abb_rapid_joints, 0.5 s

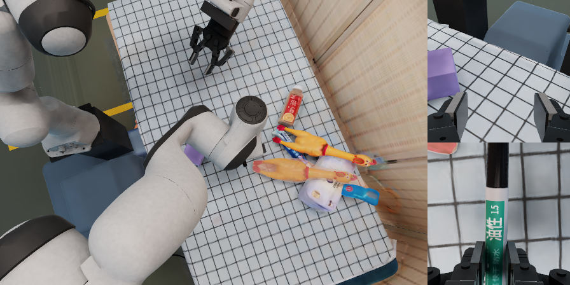R joints 12 20 11 -122 -10 141 83, 531 -35 102, 1 -4 -100, -99 14 -2, 14. L joints 5 32 2 -85 -22 66 113, 491 205 244, -71 -41 -57, -50 87 0, 46. Camera 389 -134 936, 7 15 -99, 93 -38 1
T_ROB_R: MoveAbsJ [11.8,20.1,11.1,-122.1,-9.8,141.2,83.1], vmax, fine, tool0;
T_ROB_R: g_MoveTo 14.1;
T_ROB_L: MoveAbsJ [5.0,32.4,1.7,-85.0,-21.6,66.1,112.7], vmax, fine, tool0;
T_ROB_L: g_MoveTo 46.3;

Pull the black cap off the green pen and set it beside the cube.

T_ROB_R: MoveAbsJ [3.1,19.8,20.0,-122.6,-11.0,140.1,24.3], vmax, fine, tool0;
T_ROB_R: g_MoveTo 0.0;
T_ROB_L: MoveAbsJ [4.8,32.6,1.5,-84.6,-21.9,66.2,112.3], vmax, fine, tool0;
